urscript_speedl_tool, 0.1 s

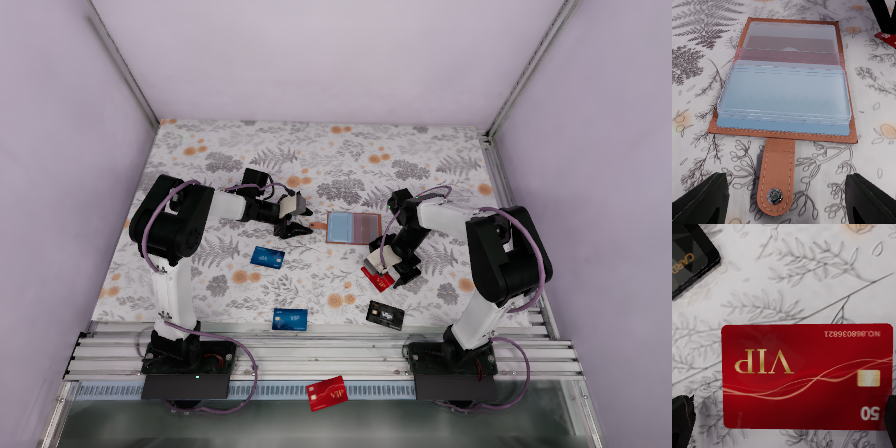R 166 827 327, -29 92 -25, -60 3 80, 92. L -44 813 465, 89 45 3, 4 -2 -100, 58. Camera 850, 4 87 49, 100 -4 0

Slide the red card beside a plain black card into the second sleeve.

speedl(in_tool([-0.010, 0.006, 0.012, -0.03, -0.02, 0.00]), a=5) # right
rq_move(1) # right
speedl(in_tool([0.000, 0.000, 0.000, 0.00, 0.00, 0.00]), a=5) # left
rq_move(97) # left
